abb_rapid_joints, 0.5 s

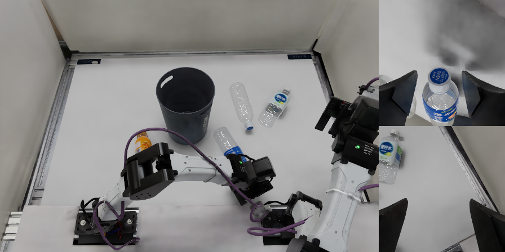R joints -28 44 56 -45 -1 0, 215 -416 257, 75 -39 -54, -46 -89 0, 86. L joints -79 125 91 -34 -3 78, 140 -172 34, 14 -37 -92, -37 84 -39, 66. Camera -198 19 960, 51 1 -86, -1 -100 -2
T_ROB_R: MoveAbsJ [-27.8,43.9,55.9,-44.7,-0.8,0.1], vmax, fine, tool0;
T_ROB_R: g_MoveTo 86.2;
T_ROB_L: MoveAbsJ [-78.8,124.6,90.9,-33.5,-3.2,78.5], vmax, fine, tool0;
T_ROB_L: g_MoveTo 65.9;

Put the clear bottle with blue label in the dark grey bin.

T_ROB_L: MoveAbsJ [-78.8,124.6,90.9,-33.5,-3.1,78.5], vmax, fine, tool0;
T_ROB_L: g_MoveTo 12.6;
